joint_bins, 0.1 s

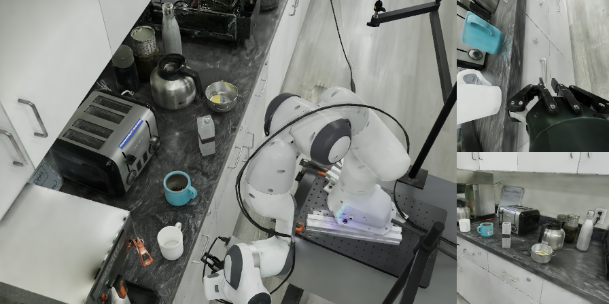R joints 50 37 17 -123 -73 115 38, 332 365 -77, 65 -43 -62, -72 -13 -68, 28. Camera -20 952 1315, 27 -56 -78, -90 -44 0

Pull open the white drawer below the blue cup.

128 128 128 128 128 128 128 82
